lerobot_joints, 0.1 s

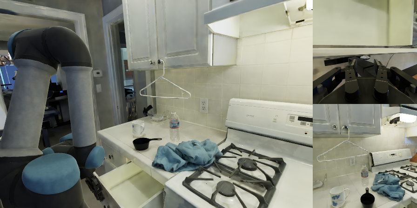R joints -148 -64 160 -177 -116 39, 168 134 -81, 12 -45 -89, -12 -89 43, 40. Camera -85 -446 443, 74 64 -21, 65 -76 -6
{"j1.pos": -148.2, "j2.pos": -64.5, "j3.pos": 159.8, "j4.pos": -176.8, "j5.pos": -116.3, "j6.pos": 39.1, "grip.pos": 47}

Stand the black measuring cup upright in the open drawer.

{"j1.pos": -147.2, "j2.pos": -73.7, "j3.pos": 157.9, "j4.pos": -165.1, "j5.pos": -115.1, "j6.pos": 40.2, "grip.pos": 47}
